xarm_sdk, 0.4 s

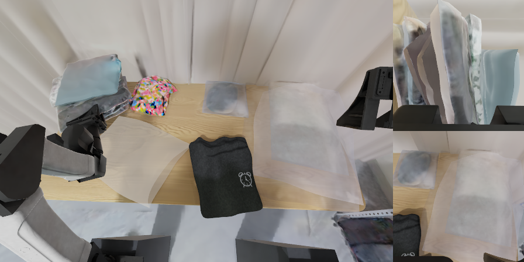R 303 -290 302, 65 1 -76, 0 -100 0, 73. L 478 437 114, 86 50 -3, 3 2 100, 18. Camera 98 46 571, 54 2 -84, 4 -100 0
right.set_servo_cartesian([302.9, -290.4, 302.5, -179.7, -40.6, 0.0])
right.set_gripper_position(844)
left.set_servo_cartesian([477.7, 436.6, 114.0, 91.9, 0.3, 120.4])
left.set_gripper_position(207)

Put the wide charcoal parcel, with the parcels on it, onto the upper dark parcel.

right.set_servo_cartesian([303.0, -290.5, 302.2, -179.7, -40.6, 0.0])
left.set_servo_cartesian([474.1, 440.7, 102.1, 93.4, -0.4, 121.4])
left.set_gripper_position(0)
